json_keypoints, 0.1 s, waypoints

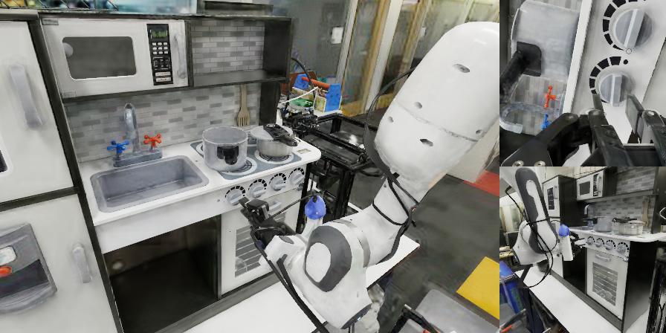R 561 141 473, 99 -11 3, 0 -19 -98, 29. Camera 115 531 916, 65 -58 -48, -65 -76 4
{"arm": {"points": [442.0, 154.9, 469.6, 561.1, 146.0, 496.6, 561.3, 136.9, 448.8]}}

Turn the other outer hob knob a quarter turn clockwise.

{"arm": {"points": [470.7, 152.6, 464.4, 590.3, 142.5, 488.3, 589.3, 133.8, 441.1]}}
